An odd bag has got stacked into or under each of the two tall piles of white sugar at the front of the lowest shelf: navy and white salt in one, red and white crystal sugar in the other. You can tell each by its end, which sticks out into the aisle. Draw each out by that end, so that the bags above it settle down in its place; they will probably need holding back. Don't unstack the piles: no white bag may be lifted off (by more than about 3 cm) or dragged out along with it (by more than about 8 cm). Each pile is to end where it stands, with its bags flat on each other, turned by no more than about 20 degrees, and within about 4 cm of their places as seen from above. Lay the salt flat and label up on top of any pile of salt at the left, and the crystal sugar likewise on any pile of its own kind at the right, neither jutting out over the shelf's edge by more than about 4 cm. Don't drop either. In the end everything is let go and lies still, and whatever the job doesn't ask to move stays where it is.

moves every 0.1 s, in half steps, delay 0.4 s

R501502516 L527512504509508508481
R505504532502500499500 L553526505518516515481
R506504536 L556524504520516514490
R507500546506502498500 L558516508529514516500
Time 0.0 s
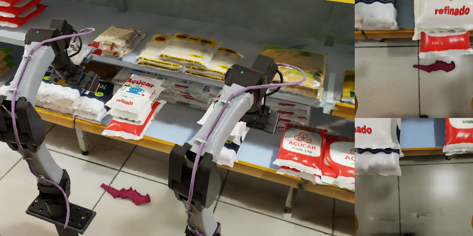C539 R551668443517588543593500462093 L421669493518590540593498463093

R507496551509504497500 L556508517537510517500
R507492546509506495500 L548508515535508516500
R510492547509506495500 L552512516535510516500
R512492549509508495500 L553512518539508514500
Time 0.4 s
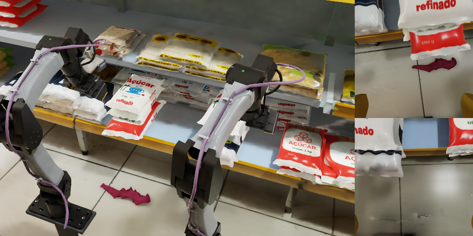C539 R551670446515589543593501463093 L430675493517590540588504453075

R514490546509506495500 L547510514536508513500
R512490549508506493500 L554510511538510512500
R511490549510506492500 L556508515540508512500
R509488545510506492500 L553506512537508510500
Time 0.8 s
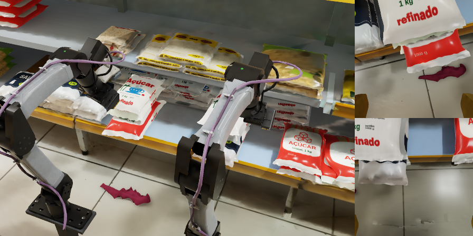C539 R550671452515589544593503463093 L440681493513586549581519445075

R509492545508506493500 L556508510539508510500
R507494546508506493500 L559510512542508511500
R507494544508506493500 L556512508538508512500
R504496541508506493500 L560514509538508512500
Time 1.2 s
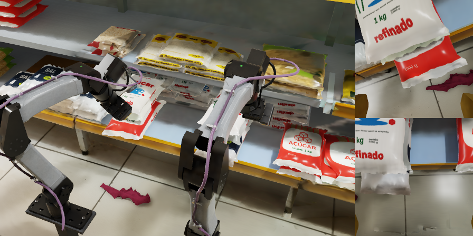C539 R550672458515588545593503463093 L450688491511581558572534439075

R502500542508506493500 L565518510539508514500
R502500537506506494500 L560518507536508513500
R500508536504506494500 L562518502537510515500
R497516535502506495500 L563516499541510514500
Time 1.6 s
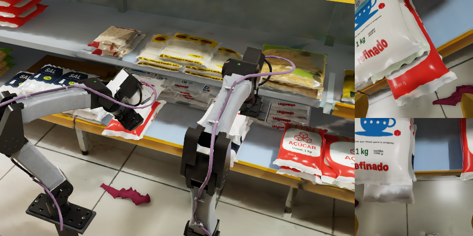C539 R550674463516587547593503463093 L460692490512572568564547439075

R496516531502506495500 L559512499536510513500
R493524528501506496500 L561516494537510515500
R493528523501506496500 L563516491539510514500
R493528522501506496500 L557516487538508512500
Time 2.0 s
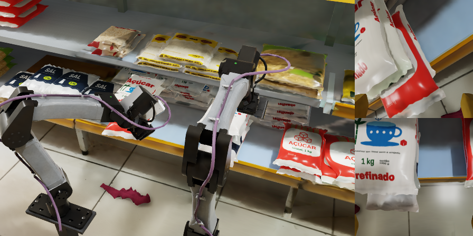C539 R548674468518586548593502463093 L470698488513563577554561441075

R490530520501506496500 L557522481536508513500
R490528520501506496500 L558518478538508512500
R489528518500506494500 L557518476536508511500
R488528515500504494500 L555522470536508513500
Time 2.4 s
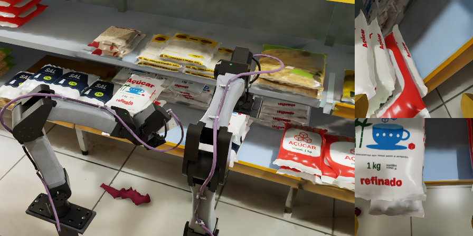C539 R546677471518586548593502463093 L481704485515553584542573446075

R487532513500504494500 L555522469536508513500
R489532512500504494500 L554522467536508513500
R489528510502506493500 L557520463536508513500
R489526510502506493500 L560518465536506513500
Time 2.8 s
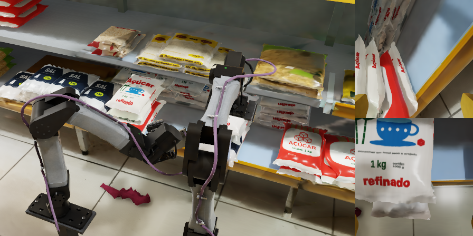C539 R542682473518586547593501463093 L491711480519542589530583454075

R489526510502506493500 L562514464536506513500
R490524508504504492500 L571504467536506511500
R490524508504504492500 L583488470534506507500
R490522508502504495500 L584478473533504504500
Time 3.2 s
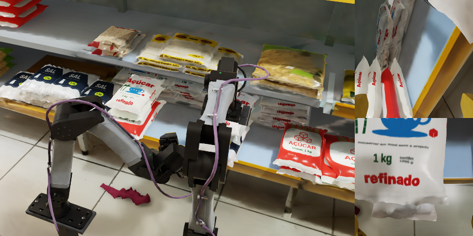C539 R539688474518587545593499464093 L500718474523531592518592465075

R496508508504506494500 L559476482526500502500
R498506507506506494500 L548476486522500503500
R499510504504506494500 L541478490520498502500
R496512501502504495500 L543482490518500502500
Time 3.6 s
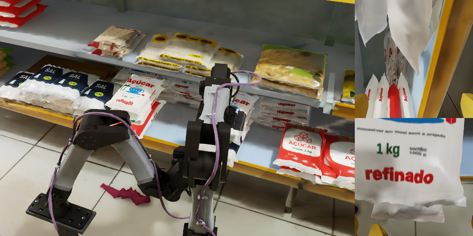C539 R536694474519588543594498465093 L511724468528519594505598478075

R499504503504504494500 L538488489516500503500
R499502504504504494500 L532490489511500502500
R501502504504504494500 L528490490511498501500
R501500502502504495500 L524490490509498501500
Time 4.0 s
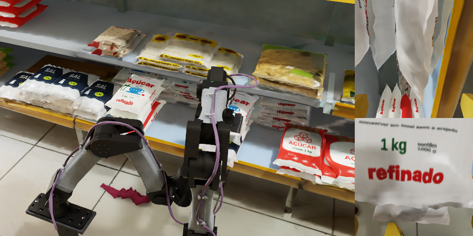C539 R534697474519588543593497464093 L519723466530510595501599489075

R501502502502506495500 L522496490509500501500
R501502502502506495500 L522498490507500502500
R501504502502504495500 L522500490507500502500
R504502501502504495500 L518498492
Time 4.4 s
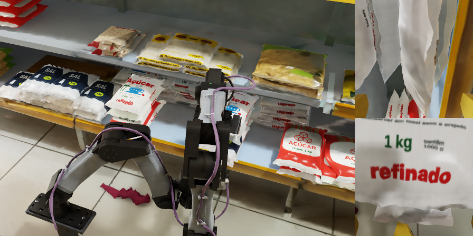C539 R533698475519588544594497465093 L524722466531506595499600494075

R504500501502504495500 L512498492
R504498501502504495500 L508500493
R504498501502504495500 L508502493
R504498499501504496500 L508502493
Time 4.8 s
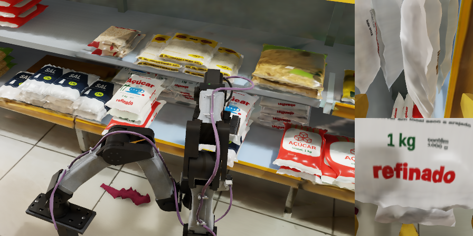C539 R533699475519588544593497465093 L526721465531503595496600498075

R504496499 L506504494
R502496499 L504504494
L501502496
hold
